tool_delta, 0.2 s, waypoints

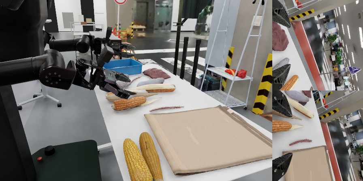R 3 306 726, 83 42 36, 27 26 -93, 94. L 10 236 1165, 99 15 -1, -5 23 -97, 94. Camera 426, 0 40 92, 100 0 0

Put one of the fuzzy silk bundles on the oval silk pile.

R456464470503491510461 L491497503481492517500
